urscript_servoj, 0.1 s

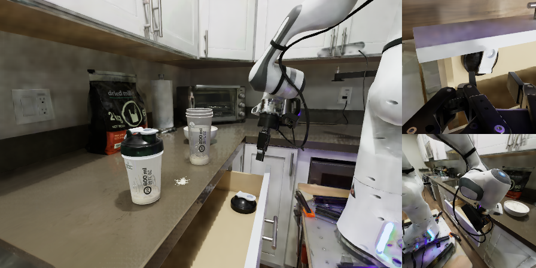R joints -17 -7 -30 -156 25 138 -61, 283 -205 4, 11 35 -93, 5 93 36, 44. Camera 228 524 261, 36 -90 -23, -93 -37 0
servoj([-0.2894, -0.1167, -0.5167, -2.7269, 0.4362, 2.4001, -1.0653])
rq_move(128)

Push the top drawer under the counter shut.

servoj([-0.4030, -0.1236, -0.7152, -2.7622, 0.5455, 2.2688, -1.4460])
rq_move(246)
